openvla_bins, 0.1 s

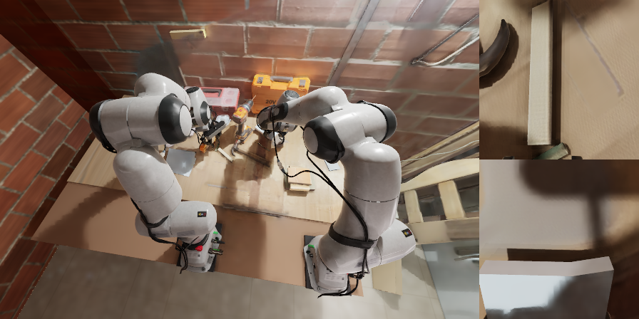R 181 -166 1129, -14 34 93, -67 66 -34, 68. L -142 -95 1071, 19 60 78, -71 63 -31, 41. Camera 929, -7 -51 -86

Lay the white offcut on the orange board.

128 128 128 128 128 128 77 128 128 128 128 128 128 113
